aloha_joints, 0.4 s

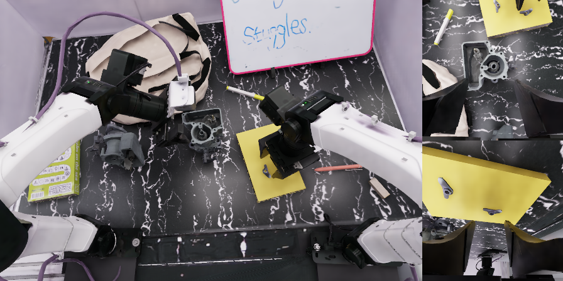R joints 36 91 57 -57 -1 98, 196 -121 64, -1 0 -100, -88 -47 1, 54. L joints -21 88 62 -37 46 54, 276 94 137, 5 -78 -62, -100 -6 -1, 82. Camera 9 -19 717, 36 8 -93, 2 -100 -8
[-0.366, 1.540, 1.079, -0.648, 0.794, 0.951, 0.95, 0.630, 1.580, 0.995, -0.993, -0.015, 1.710, 0.63]

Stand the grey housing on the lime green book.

[-0.427, 1.597, 1.046, -0.546, 0.707, 0.907, 0.94, 0.668, 1.608, 0.895, -0.865, -0.017, 1.759, 0.62]
